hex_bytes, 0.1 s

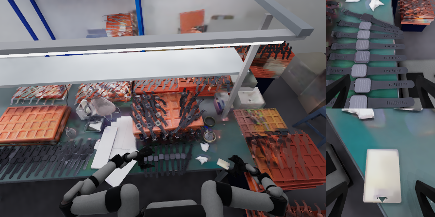R 450 1152 404, -65 66 38, 49 -2 87, 89. L -79 1042 405, 81 59 5, 4 3 -100, 87. Camera 1179, -1 78 63, 100 1 0

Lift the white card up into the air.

7F67F880B7F681580A0227EE7FF7ED7FC81D7E7024
